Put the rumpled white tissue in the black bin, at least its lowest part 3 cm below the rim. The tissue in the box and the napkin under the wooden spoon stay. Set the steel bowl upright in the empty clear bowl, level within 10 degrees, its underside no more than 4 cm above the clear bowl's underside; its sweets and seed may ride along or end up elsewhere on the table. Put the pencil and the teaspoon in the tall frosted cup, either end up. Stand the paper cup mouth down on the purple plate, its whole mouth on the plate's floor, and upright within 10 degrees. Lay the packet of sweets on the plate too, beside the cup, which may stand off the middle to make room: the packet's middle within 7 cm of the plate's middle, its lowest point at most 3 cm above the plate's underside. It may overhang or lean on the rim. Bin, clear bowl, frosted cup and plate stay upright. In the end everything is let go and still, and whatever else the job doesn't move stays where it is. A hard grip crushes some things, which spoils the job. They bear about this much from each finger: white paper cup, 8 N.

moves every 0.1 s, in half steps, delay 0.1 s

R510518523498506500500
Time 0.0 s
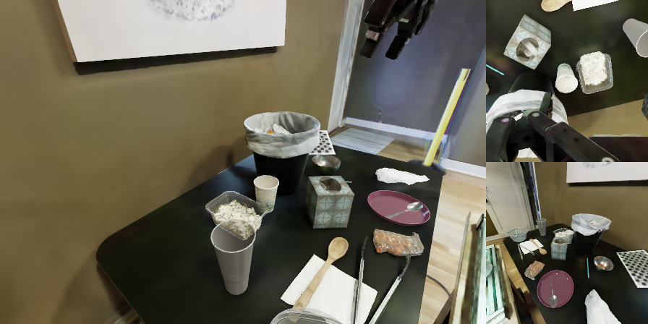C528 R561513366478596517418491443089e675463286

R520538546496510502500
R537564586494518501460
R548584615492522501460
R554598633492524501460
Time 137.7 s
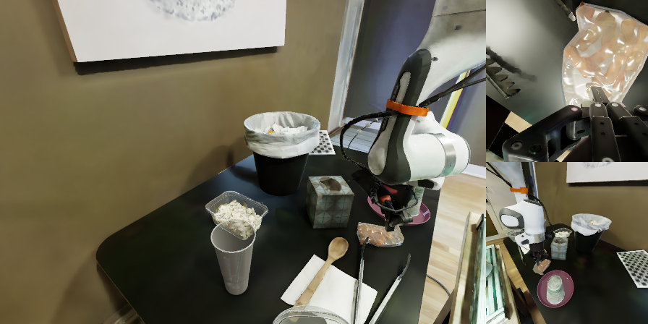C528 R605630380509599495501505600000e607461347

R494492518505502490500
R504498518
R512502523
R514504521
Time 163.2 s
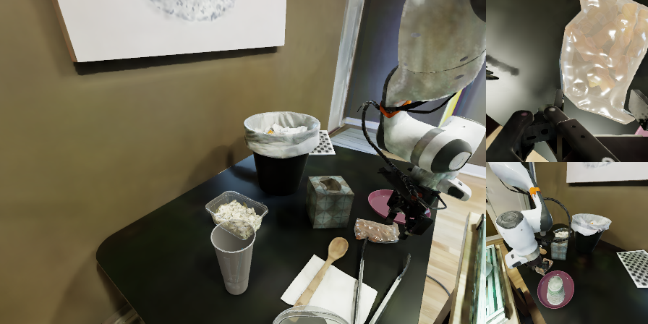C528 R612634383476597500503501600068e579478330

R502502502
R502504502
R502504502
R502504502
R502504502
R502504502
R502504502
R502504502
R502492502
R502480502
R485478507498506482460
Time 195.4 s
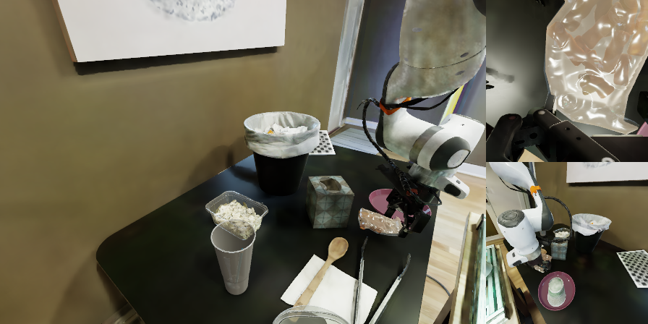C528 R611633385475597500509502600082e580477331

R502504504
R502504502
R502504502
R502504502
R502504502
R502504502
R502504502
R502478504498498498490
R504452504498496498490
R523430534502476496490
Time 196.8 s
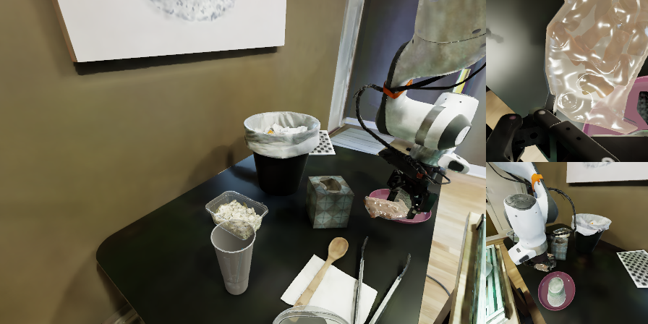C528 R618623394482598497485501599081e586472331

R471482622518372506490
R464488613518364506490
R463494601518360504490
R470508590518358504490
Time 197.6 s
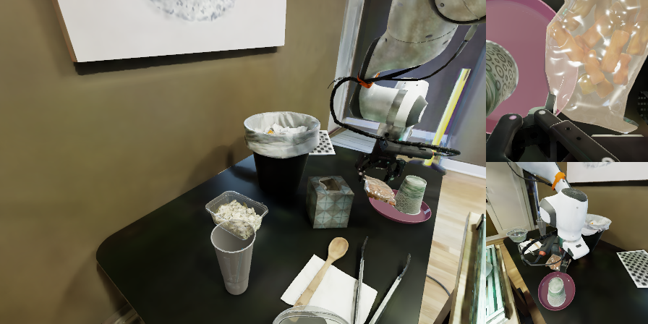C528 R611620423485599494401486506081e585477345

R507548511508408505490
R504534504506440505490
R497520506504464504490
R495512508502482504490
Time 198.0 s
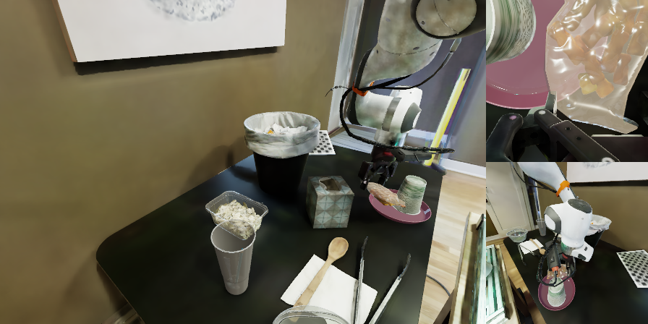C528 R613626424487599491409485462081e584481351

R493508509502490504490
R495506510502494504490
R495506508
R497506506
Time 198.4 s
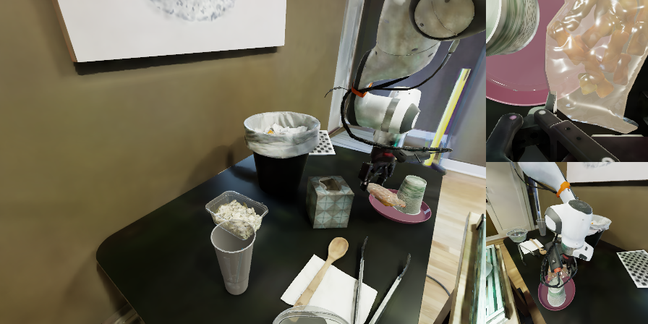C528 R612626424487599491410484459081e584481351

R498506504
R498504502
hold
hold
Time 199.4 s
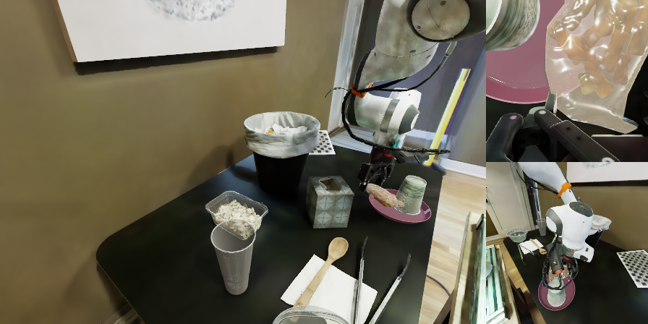C528 R612627425485599492410483459081e584482353

R514538497502518498490
R517542493500512496490
R516536495500506496490
R512530499
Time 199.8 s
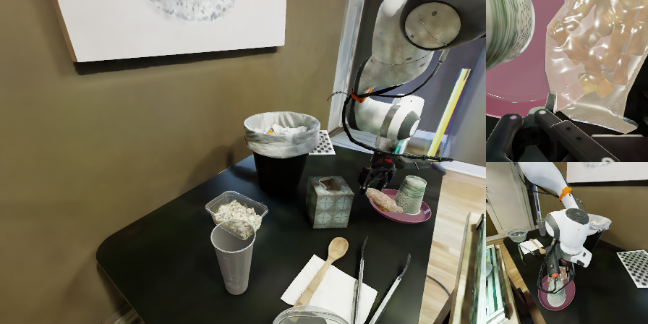C528 R613632424483598492408482465081e583485354

R510518503
R510508505
R507502507
R505500507
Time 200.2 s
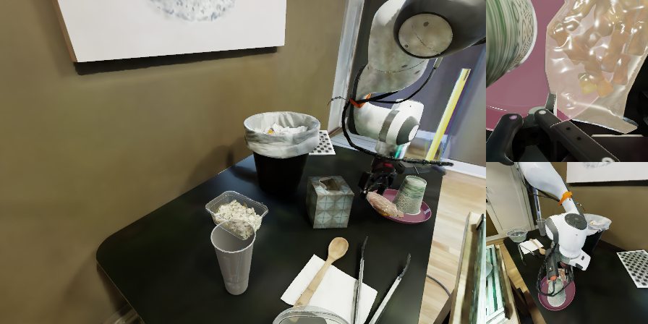C528 R613635423484598492408482466081e582487356

R505498507
R505500507
R506500505502500498514
R502500502502500498508
R500498502502500500508
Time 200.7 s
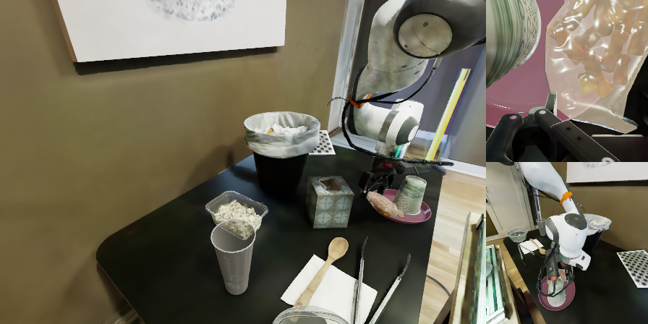C528 R614635424485599493408483466085e582487356

hold
hold
R498498498
R498498498
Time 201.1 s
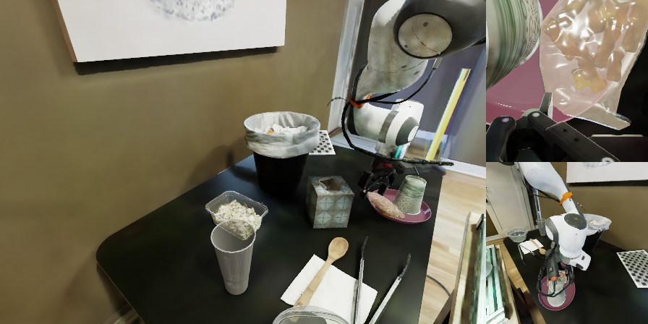C528 R614635424485599494408484466089e582487356

R498498498
R498496498
R498496498
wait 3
R502500496
R502500496
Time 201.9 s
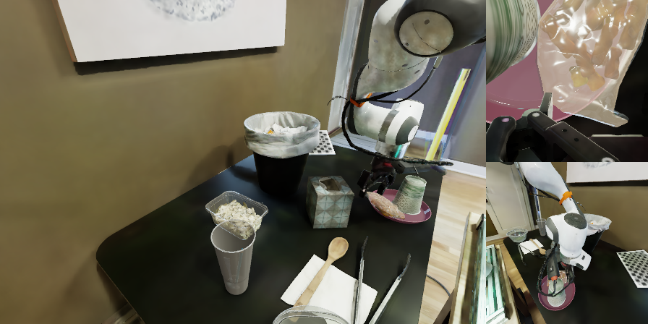C528 R614635425484599494408483466089e582487356

R502500496
hold
R496474518
R491448537
R485414557
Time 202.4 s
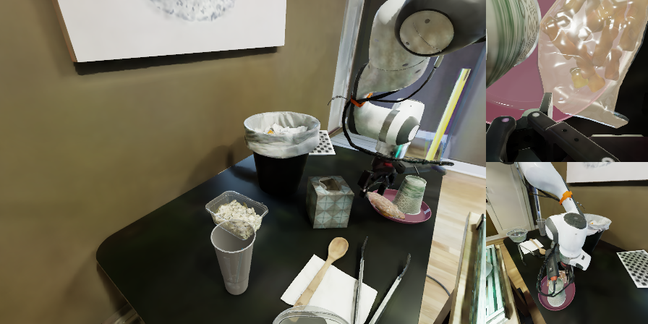C528 R614634425485599494408483465089e583486356

R480392570
R472382566
R471380556
R474394540494504499500
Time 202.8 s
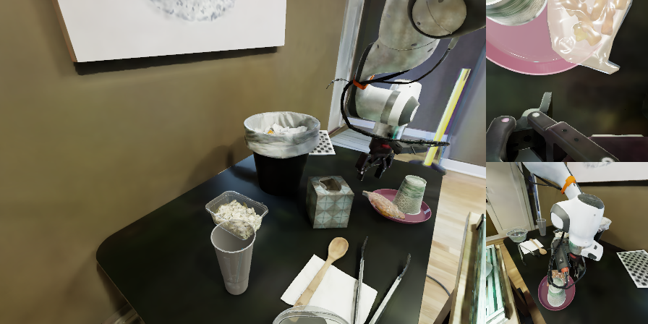C528 R613620435485599496408484464089e587480354

R479408530494502497500
R483440515494502497500
R486468505494502497500
R490486497494502497500
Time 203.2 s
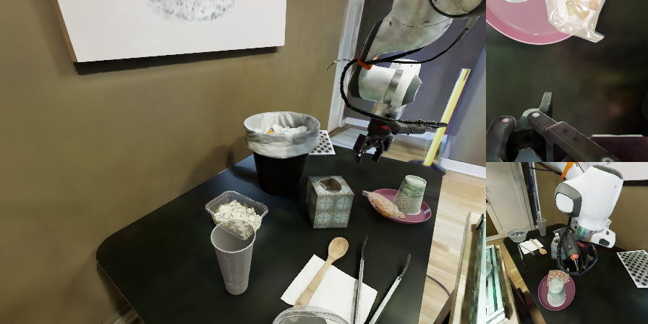C528 R611607441483599496408483464089e590474351

R492492495492502495500
R492494495492502495500
R494494495494502495500
R494494499496502496500
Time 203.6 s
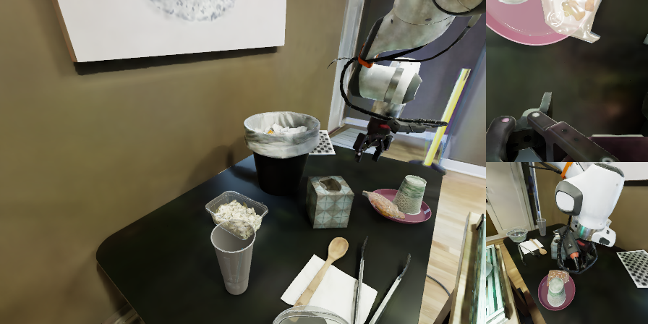C528 R610607440483598495408482465089e591474350

R498496502
hold
R504502502
R506504503
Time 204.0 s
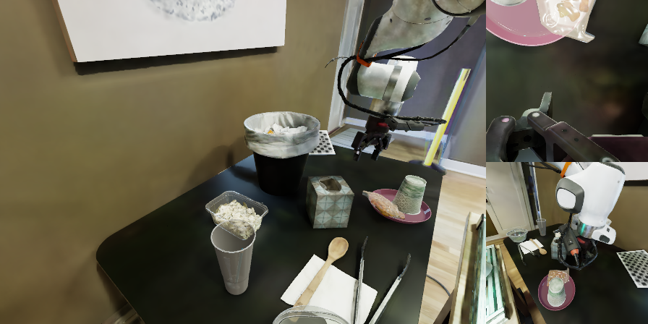C528 R609605440484598494408483466089e590474349

R504504502
hold
hold
hold
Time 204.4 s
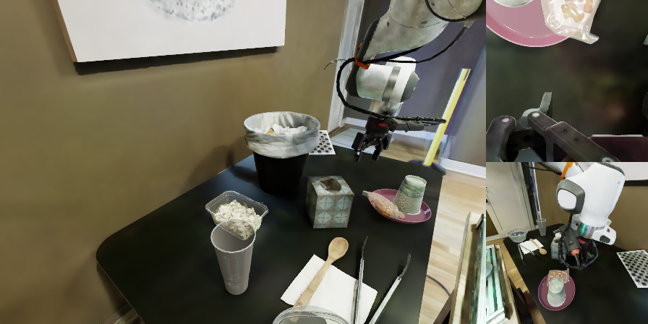C528 R610606440486599494407484466089e589475349

hold
hold
hold
hold
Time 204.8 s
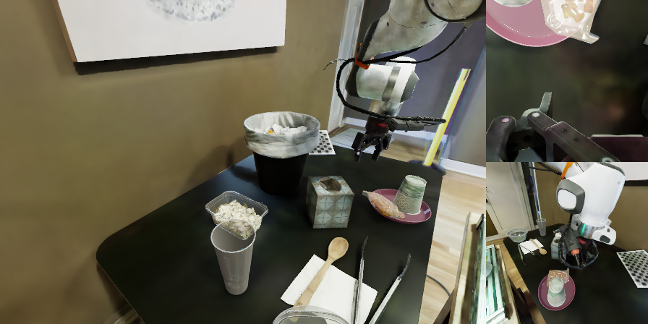C528 R610606440486599494407484466089e589475350

hold
hold
hold
hold
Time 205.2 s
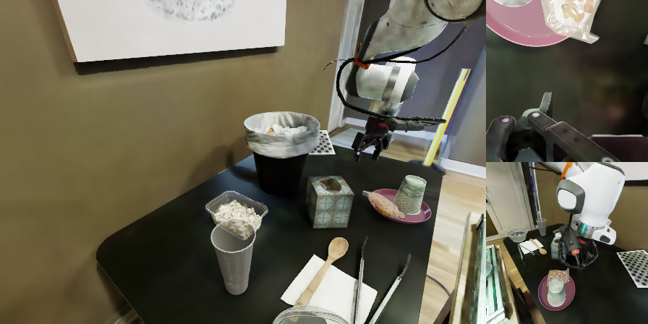C528 R610606440486599494407484466089e589475350

hold
hold
hold
hold
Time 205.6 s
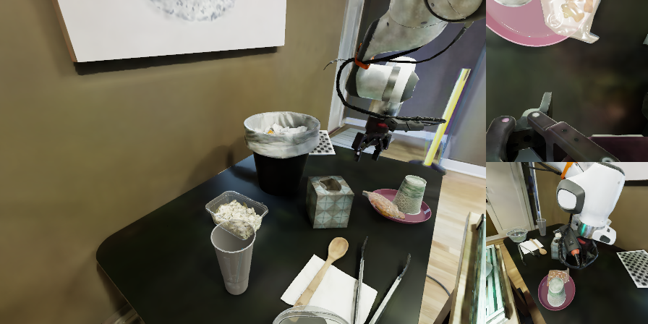C528 R610606440485599494407484466089e589475350

done
